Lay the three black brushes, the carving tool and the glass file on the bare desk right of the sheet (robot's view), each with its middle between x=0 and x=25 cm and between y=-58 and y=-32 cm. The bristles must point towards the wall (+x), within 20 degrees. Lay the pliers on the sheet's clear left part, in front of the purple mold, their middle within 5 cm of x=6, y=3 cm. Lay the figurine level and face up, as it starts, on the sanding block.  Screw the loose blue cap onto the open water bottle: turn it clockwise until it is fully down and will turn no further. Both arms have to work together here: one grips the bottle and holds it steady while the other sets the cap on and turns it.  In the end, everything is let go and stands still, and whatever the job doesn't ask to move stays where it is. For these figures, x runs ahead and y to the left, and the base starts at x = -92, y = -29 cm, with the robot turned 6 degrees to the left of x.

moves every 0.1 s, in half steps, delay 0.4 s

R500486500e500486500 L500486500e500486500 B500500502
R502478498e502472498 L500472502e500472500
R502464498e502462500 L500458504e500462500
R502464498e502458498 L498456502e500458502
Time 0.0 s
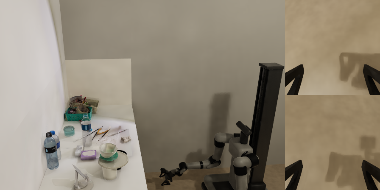C520 R541891767424565506489478597090e659838768 L558892626427566481493520598089e673838648

R502462498e500454498 L500458504e498454504
R502460496e502456498 L500458504e500454504
R502460498e502456498 L498454504e500456504
R502460498e502456498 L498456504e500456504
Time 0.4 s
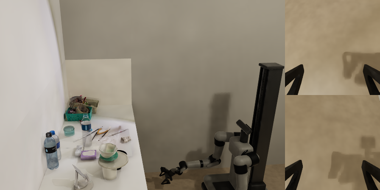C520 R541887767425565506489478597090e659835768 L558887625427565481493521598089e674834647

R502460498e500456500 L498456504e500456502
R502462498e500458500 L498456504e500458502
R502462498e500458498 L498454504e500458502
R502462496e500458498 L498454502e500456502
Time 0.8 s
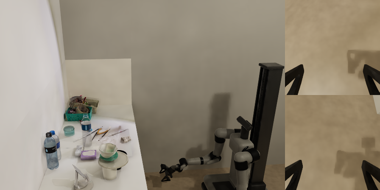C520 R541879767424565506489478597090e659827768 L558880625427566481493520598089e674827647

R502462498e500456498 L500456504e500456502
R502462498e500456498 L498454504e500456502
R502460498e500456498 L498454504e500456502
R502462498e500458498 L498454502e500456502
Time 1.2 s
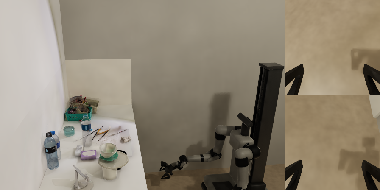C520 R541873767424565506489478597090e659820768 L558874625427566481493520598089e674820647

R502460498e500458498 L498454502e500458502
R500460498e500458500 L498456504e500458502
R502462498e500456500 L500456504e500456502
R502464498e500456498 L498456502e500456502
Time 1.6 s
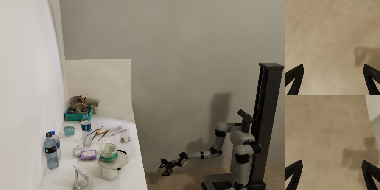C520 R541865767424565506489478597090e659813768 L558867625427566481493520598089e674813647

R502462496e500456498 L498454502e500456502
R502462498e502458498 L498454504e500456502
R502462498e502458498 L498454504e500456502
R502462498e502458498 L498454504e500456502
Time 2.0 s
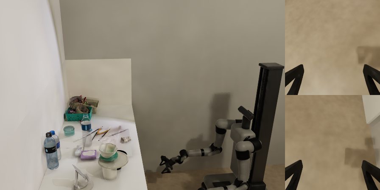C520 R541858767424565506489478597090e659806768 L558860625427566481493520598089e674806647

R502462498e502456500 L498454502e500456502
R502462498e502456500 L498456502e500456502
R502462498e502456500 L498456504e500456502
R502462498e502458498 L498454504e500456502
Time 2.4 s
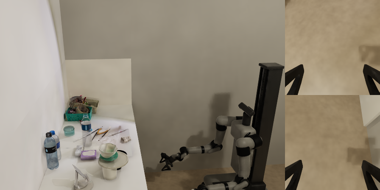C520 R541851767424565506489478597090e659799768 L558853625427566481493520598089e674799647

R502462498e502458498 L498454504e500456502
R502460498e502456500 L498454504e500456502
R502460496e500456500 L498454502e500456502
R502460498e500456500 L498454502e500456502
